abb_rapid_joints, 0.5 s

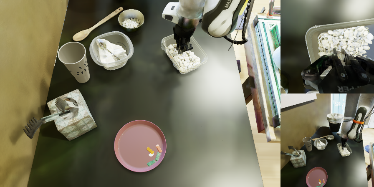R joints -9 25 0 -148 -2 174 -32, 419 -64 52, 0 0 -100, -41 91 0, 20. Camera 537 537 817, 4 -45 -89, -100 -8 0
MoveAbsJ [-9.2,25.0,0.0,-148.1,-1.7,173.6,-31.9], vmax, fine, tool0;
g_MoveTo 19.9;

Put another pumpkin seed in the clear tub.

MoveAbsJ [-8.1,20.9,-0.3,-149.2,-0.9,170.6,-29.7], vmax, fine, tool0;
g_MoveTo 34.9;
